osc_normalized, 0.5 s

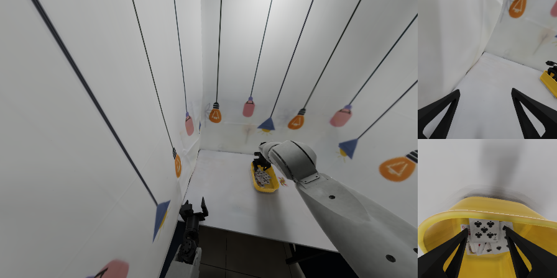R 726 -334 34, -10 -2 -99, 6 -100 1, 67. L 455 134 110, 99 0 -15, 4 -96 27, 90. Base. Camera 153 60 775, 79 0 -61, 0 -100 0

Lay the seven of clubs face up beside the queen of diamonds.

[-0.007, 0.042, -0.017, 0.022, 0.003, -0.002, -0.48, 0.000, 0.000, 0.000, 0.000, 0.000, 0.000, -0.99, 0.000, 0.000, 0.000]
